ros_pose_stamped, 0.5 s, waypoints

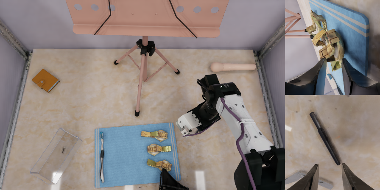R 399 -250 79, -10 14 -98, 86 52 -1, 35. L 191 -90 34, 89 -15 -43, -42 10 -90, 23. Camera 148 -6 929, 38 0 -92, 0 -100 -1
right_pose: {position: {x: 0.3987, y: -0.2503, z: 0.0788}, orientation: {x: -0.491, y: -0.867, z: -0.039, w: 0.078}}
right_gripper: {position: 0.0355}
left_pose: {position: {x: 0.1906, y: -0.0896, z: 0.0339}, orientation: {x: -0.535, y: 0.656, z: -0.401, w: 0.349}}
left_gripper: {position: 0.0233}

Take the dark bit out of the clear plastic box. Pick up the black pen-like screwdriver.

right_pose: {position: {x: 0.3987, y: -0.2503, z: 0.0787}, orientation: {x: -0.491, y: -0.867, z: -0.039, w: 0.078}}
right_gripper: {position: 0.0360}
left_pose: {position: {x: 0.1741, y: -0.0488, z: 0.1123}, orientation: {x: -0.598, y: 0.633, z: -0.364, w: 0.331}}
left_gripper: {position: 0.0157}
